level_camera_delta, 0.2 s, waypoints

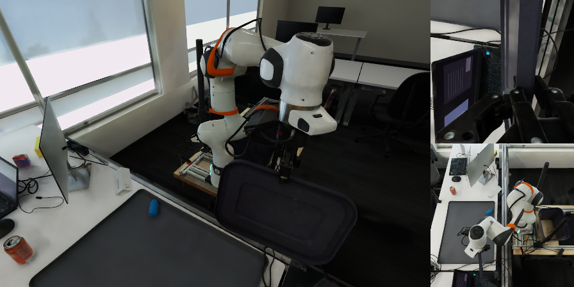R 185 428 446, -2 100 -9, 39 9 91, 20. Camera 951, 0 58 82, 100 0 0

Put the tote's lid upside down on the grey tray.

R400540530485538506480
